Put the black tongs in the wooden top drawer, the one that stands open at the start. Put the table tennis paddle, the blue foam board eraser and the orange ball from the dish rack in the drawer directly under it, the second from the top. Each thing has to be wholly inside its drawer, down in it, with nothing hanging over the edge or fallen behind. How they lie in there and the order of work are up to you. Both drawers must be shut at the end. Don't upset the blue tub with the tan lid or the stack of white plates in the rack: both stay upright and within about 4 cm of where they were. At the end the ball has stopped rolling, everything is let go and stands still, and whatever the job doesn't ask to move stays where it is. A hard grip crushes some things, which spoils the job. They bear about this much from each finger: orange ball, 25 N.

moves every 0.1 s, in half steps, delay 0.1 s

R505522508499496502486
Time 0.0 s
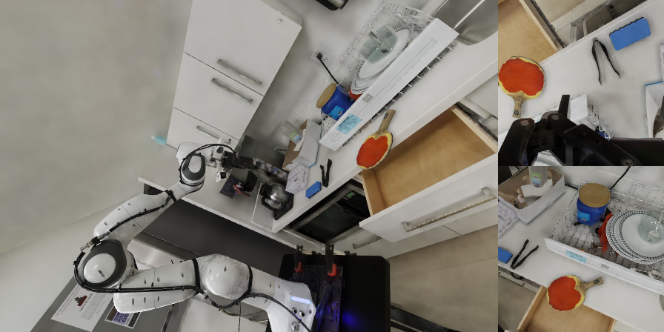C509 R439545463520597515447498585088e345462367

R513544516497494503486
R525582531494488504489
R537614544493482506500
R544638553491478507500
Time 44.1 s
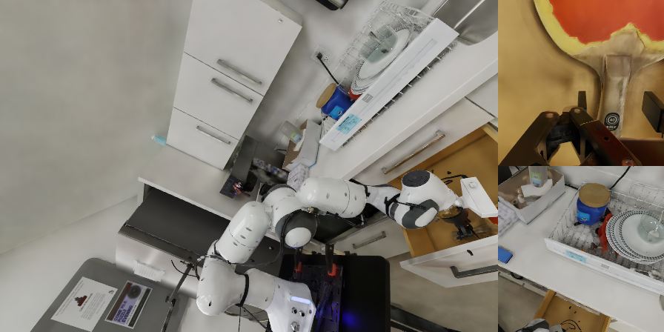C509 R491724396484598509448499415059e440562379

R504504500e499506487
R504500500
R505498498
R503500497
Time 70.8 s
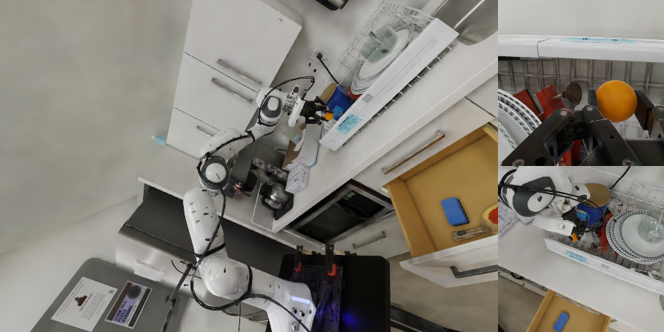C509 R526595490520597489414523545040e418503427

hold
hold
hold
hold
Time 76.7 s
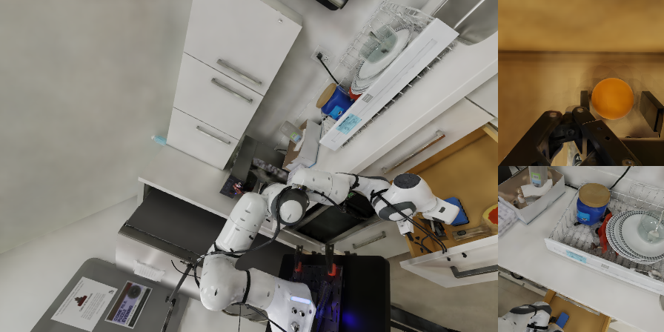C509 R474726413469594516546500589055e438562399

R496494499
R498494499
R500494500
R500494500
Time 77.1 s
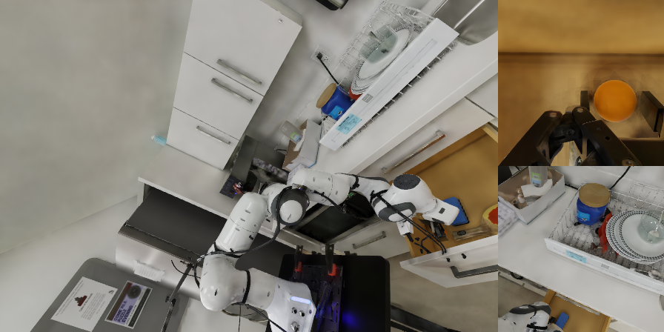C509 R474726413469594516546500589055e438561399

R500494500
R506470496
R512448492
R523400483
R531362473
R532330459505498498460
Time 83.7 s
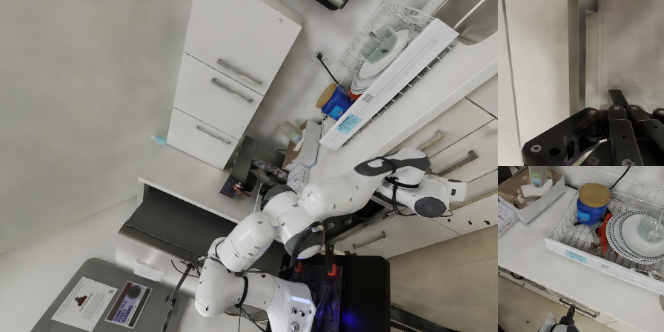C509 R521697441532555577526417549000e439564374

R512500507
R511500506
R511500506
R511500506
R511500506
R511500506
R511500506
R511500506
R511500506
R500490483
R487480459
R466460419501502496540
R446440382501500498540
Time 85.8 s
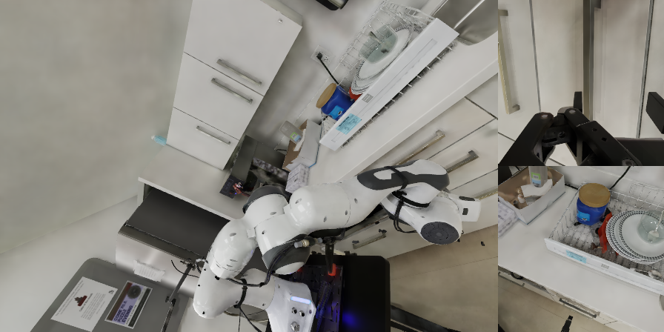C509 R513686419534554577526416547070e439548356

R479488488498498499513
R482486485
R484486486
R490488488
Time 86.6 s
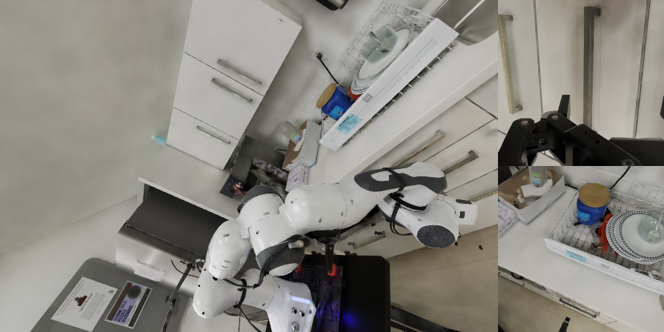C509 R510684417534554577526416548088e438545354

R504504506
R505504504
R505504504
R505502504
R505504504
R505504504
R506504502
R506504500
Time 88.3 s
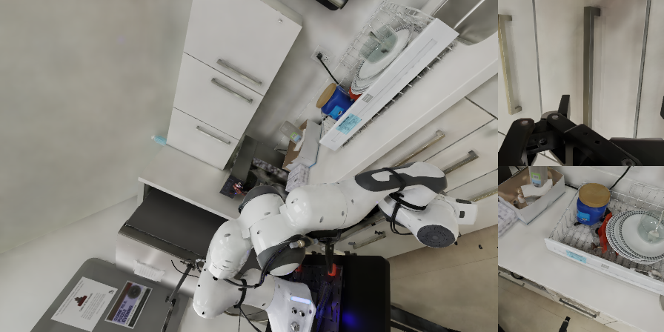C509 R510684418534554577526416548088e438545354

hold
hold
hold
hold
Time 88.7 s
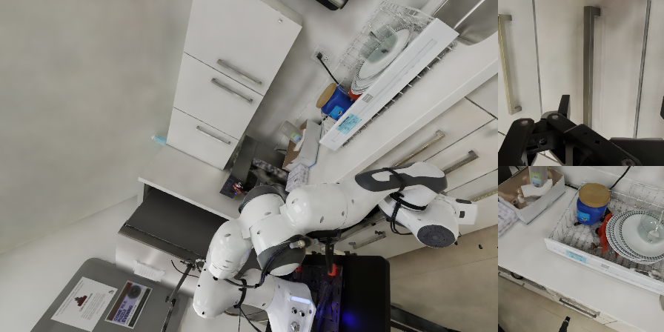C509 R510684418534554577526416548088e438545354

hold
hold
hold
hold
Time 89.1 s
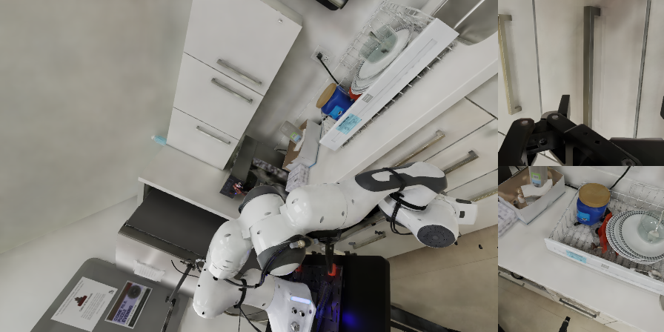C509 R510684418534554577526416548088e438545354

hold
hold
hold
hold
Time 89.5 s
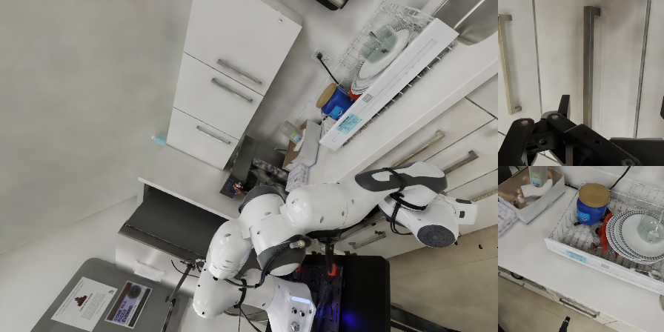C509 R510684418534554577526416548088e438545354

done
